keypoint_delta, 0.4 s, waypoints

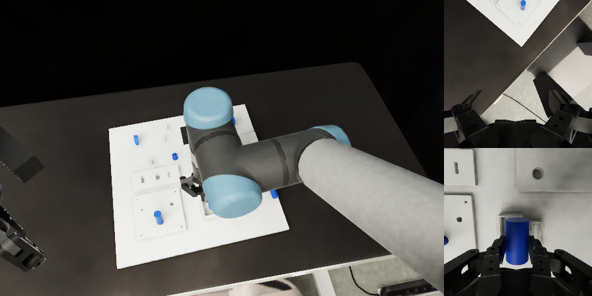R -25 690 355, 0 100 0, 97 0 23, 30. L -278 447 165, -1 100 2, 79 2 -61, 85. Camera 756, -1 82 57, 100 1 0

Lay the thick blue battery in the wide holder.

R489502498529501508470501494
